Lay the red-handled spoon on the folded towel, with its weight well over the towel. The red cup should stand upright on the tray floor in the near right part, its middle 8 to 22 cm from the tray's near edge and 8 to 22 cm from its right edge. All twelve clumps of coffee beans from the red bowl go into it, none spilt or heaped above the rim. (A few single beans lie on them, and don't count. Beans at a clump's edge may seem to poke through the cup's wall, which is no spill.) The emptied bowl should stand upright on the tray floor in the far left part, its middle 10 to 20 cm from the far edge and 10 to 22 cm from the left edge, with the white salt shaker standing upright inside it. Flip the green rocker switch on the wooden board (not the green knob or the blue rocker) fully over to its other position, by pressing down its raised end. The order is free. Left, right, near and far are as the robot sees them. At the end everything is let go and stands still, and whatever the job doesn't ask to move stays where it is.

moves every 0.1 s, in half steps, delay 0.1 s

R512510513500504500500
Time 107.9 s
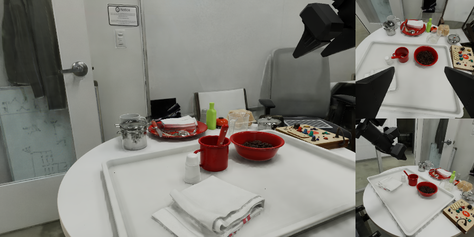C515 R563504375465566566588500548086

R523518527500510500500
R545540551498520499487
R563554573495528497487
R575566584495530497486
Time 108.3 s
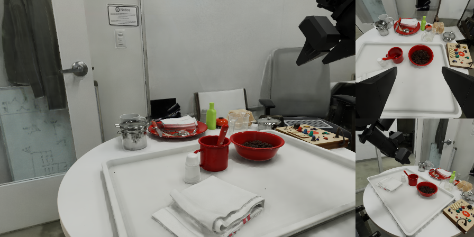C515 R569510382471568568592500540072

R576566586496528499495
R576564586496526499485
R575564584496524499500
R575564584498524499484
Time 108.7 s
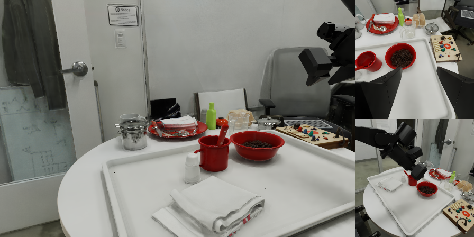C515 R585523399486571569598499521053

R575562584498522499500
R576562586496520499484
R576562586496518499500
R576562586496518499484
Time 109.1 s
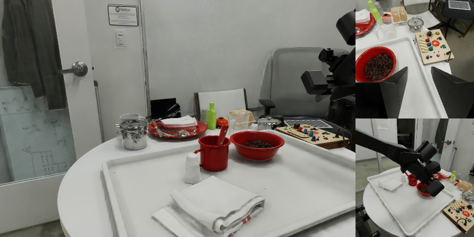C515 R599537416496573568600499506033

R576560586498518499500
R576558586498516501484
R574558587496514501500
R575560584496514501488
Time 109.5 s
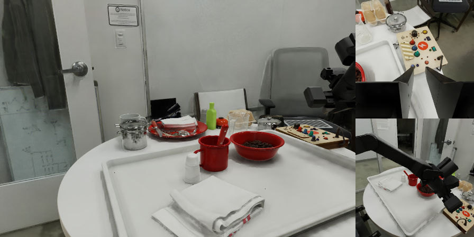C515 R614550433504575566600499495013

R573558583496512499500
R554544563498508501490
R538526543498506501500
R518510520
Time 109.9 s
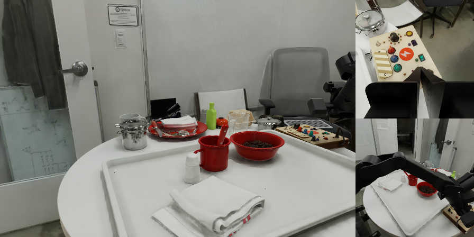C515 R627562448509577563599499487000

R504500507
hold
hold
R502504508
R505510515
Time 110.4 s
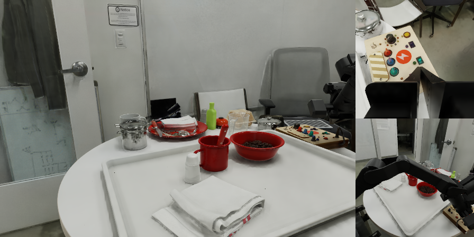C515 R627563449509577563599499487000

R507520529498500501500
R508528539
R510528541496500499500
R507528538
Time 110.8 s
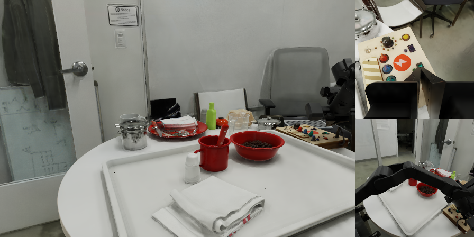C515 R629567455509578562599499487000

R505522524
R501516510
R501516502
R501512502
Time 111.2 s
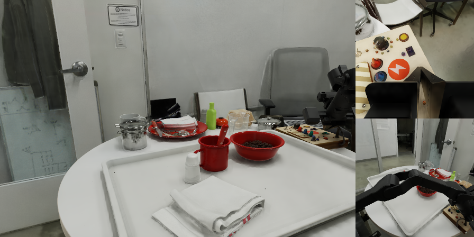C515 R629572459509579561599499487000

R500508500
R500506500
R499488490
R497466482
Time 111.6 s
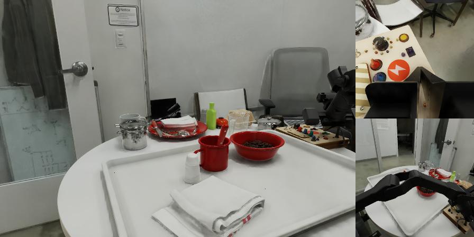C515 R629572459509579561599499487000

R494460460
R493456448502500499500
R493468454
R495480468
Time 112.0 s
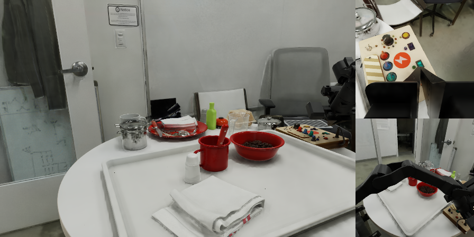C515 R628565451509579561599499487000

R497488484
R500498494
hold
hold
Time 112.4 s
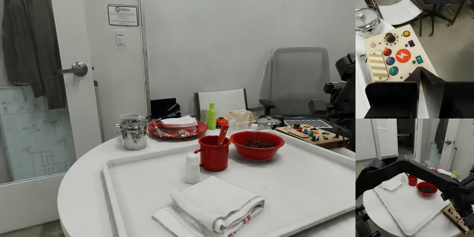C515 R628562448509579561599499487000

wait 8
R499490490501504504500
R497476482500506506500
R481460464496510516514
R466448450496512520506
R430460441493508525507
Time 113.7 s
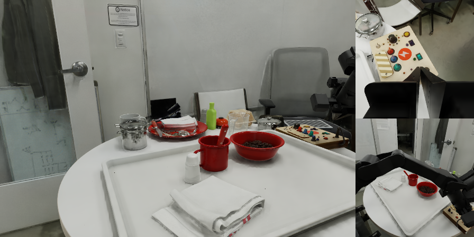C515 R626556443507580560598505482006

R397474443492504528500
R384484441490502528511
R382486439487502527506
R382486441487502525510
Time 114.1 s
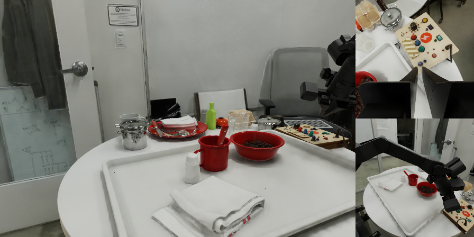C515 R606550432495584555595520477009

R384486441485502525506
R382486441484500524509
R382484441483498522505
R382484441481498520510
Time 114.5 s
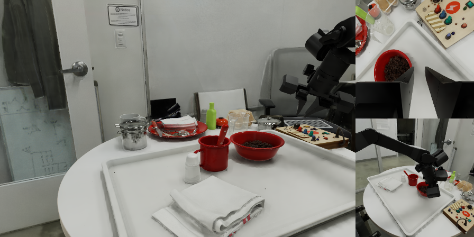C515 R584547420482587546591532473020

R382484439479500521506
R382482441480500518509
R382480439480500516505
R384480441477500515510
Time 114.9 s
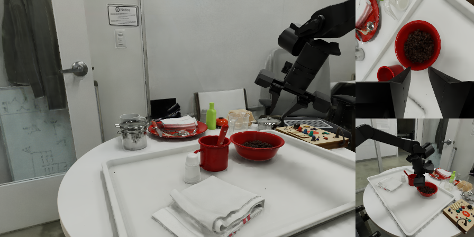C515 R560543408471590534586539468031

R384482441475498514506
R386484440476498509509
R389482441476500509505
R416486456481500506506
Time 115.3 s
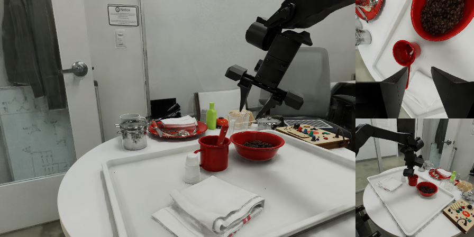C515 R537540396465592519583540462041

R443492471487502504500
R476496488
R491500497
hold
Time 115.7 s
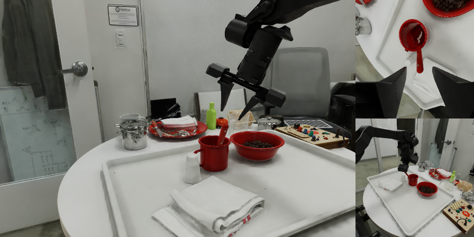C515 R527538391463592512582539458044

hold
hold
hold
R498508501
R496518501
